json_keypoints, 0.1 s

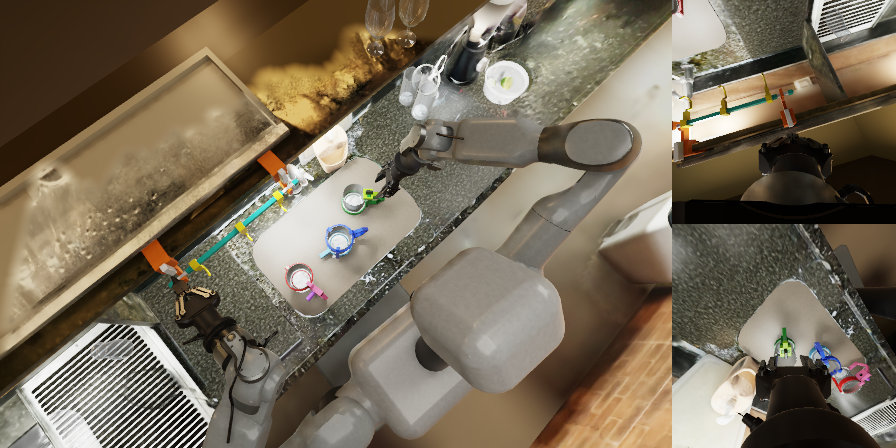R 409 -247 157, 20 31 -93, -76 65 4, 55. L 439 328 475, 94 16 -31, -6 95 29, 0. Camera 132 133 1272, 23 -18 -96, -62 -79 0
{"right": {"points": [384.5, -283.6, 268.2, 437.9, -271.3, 155.0, 380.4, -222.7, 158.3]}, "left": {"points": [325.9, 309.2, 511.7, 437.9, 337.5, 477.6, 439.2, 318.4, 471.8]}}

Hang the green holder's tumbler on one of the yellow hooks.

{"right": {"points": [382.1, -286.7, 264.2, 435.7, -276.8, 150.8, 377.7, -228.6, 152.7]}, "left": {"points": [326.0, 309.1, 511.8, 438.0, 337.3, 477.7, 439.2, 318.2, 471.9]}}
